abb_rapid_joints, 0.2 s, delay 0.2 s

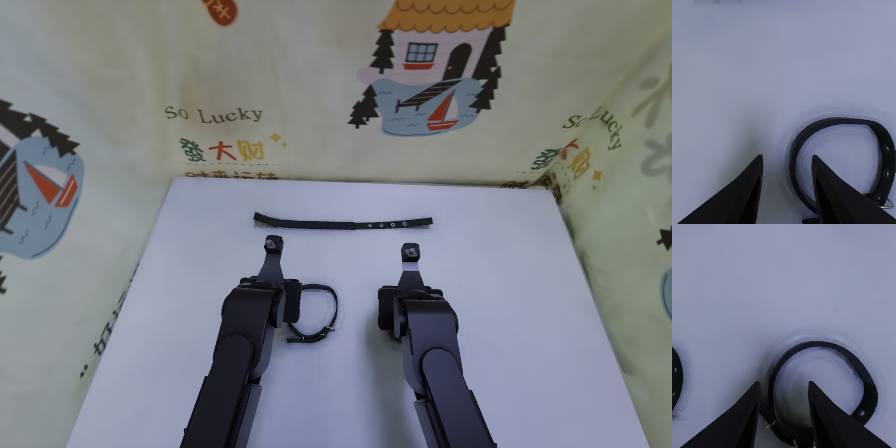R joints 19 -7 17 -107 12 -15 65, 374 -93 67, 43 -1 -90, -1 -100 0, 37. L joints -17 1 -12 108 -5 6 -66, 389 134 65, 43 -3 -90, -8 -100 -1, 38. Torso joints 20. Base. Camera 217 23 630, 50 1 -87, 0 -100 -1
T_ROB_R: MoveAbsJ [19.4,-7.0,17.4,-107.3,12.3,-15.1,65.2], vmax, fine, tool0;
T_ROB_R: g_MoveTo 37.4;
T_ROB_L: MoveAbsJ [-17.4,1.2,-11.6,108.2,-5.3,5.8,-66.1], vmax, fine, tool0;
T_ROB_L: g_MoveTo 37.6;
Set_torso [19.7];
Set_base [0.0,0.0,0.0];

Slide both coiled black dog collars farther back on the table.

T_ROB_R: MoveAbsJ [19.8,-6.0,21.0,-107.4,12.0,-17.9,65.9], vmax, fine, tool0;
T_ROB_R: g_MoveTo 38.0;
T_ROB_L: MoveAbsJ [-18.6,1.2,-12.5,108.6,-5.3,6.3,-66.8], vmax, fine, tool0;
T_ROB_L: g_MoveTo 37.2;
Set_base [-0.1,-0.1,0.0];
